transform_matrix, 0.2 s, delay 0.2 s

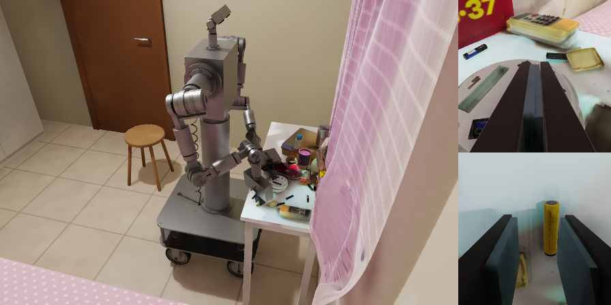R 314 -303 40, 11 12 -99, -75 66 -1, 22. L 354 -139 68, 58 -75 -30, -79 -61 -1, 0. Base. Camera 462 -1509 1138, -20 80 -56, 97 24 0
right matrix: -0.649 -0.752 0.114 0.314 -0.742 0.659 0.122 -0.303 -0.167 -0.005 -0.986 0.040; gripper: 0.022
left matrix: 0.176 -0.793 0.583 0.354 -0.248 -0.609 -0.753 -0.139 0.952 -0.012 -0.304 0.068; gripper: 0.000
base: 0.000 0.000 0.000

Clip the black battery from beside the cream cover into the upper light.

right matrix: -0.751 -0.560 0.350 0.392 -0.513 0.829 0.224 -0.278 -0.415 -0.011 -0.910 0.057; gripper: 0.021
left matrix: 0.201 -0.794 0.574 0.353 -0.262 -0.608 -0.749 -0.137 0.944 0.000 -0.331 0.066
